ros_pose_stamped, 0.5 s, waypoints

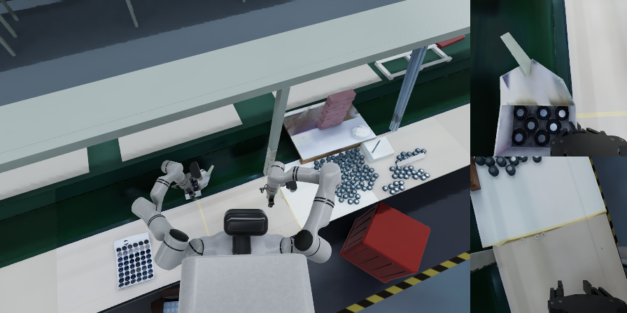R 296 -144 137, 0 1 -100, -100 -9 0, 42. L 372 258 62, 2 -16 -99, -94 -34 4, 3. Camera -190 3 1409, 51 2 -86, -1 -100 -2
right_pose: {position: {x: 0.2965, y: -0.1442, z: 0.1369}, orientation: {x: -0.738, y: 0.675, z: 0.005, w: 0.002}}
right_gripper: {position: 0.0422}
left_pose: {position: {x: 0.3719, y: 0.2579, z: 0.0622}, orientation: {x: 0.815, y: -0.573, z: 0.053, w: 0.060}}
left_gripper: {position: 0.0030}

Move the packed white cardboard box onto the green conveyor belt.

right_pose: {position: {x: 0.2966, y: -0.1440, z: 0.1368}, orientation: {x: -0.738, y: 0.675, z: 0.005, w: 0.002}}
right_gripper: {position: 0.0433}
left_pose: {position: {x: 0.4166, y: 0.2805, z: 0.0535}, orientation: {x: 0.824, y: -0.559, z: 0.060, w: 0.062}}
left_gripper: {position: 0.0000}
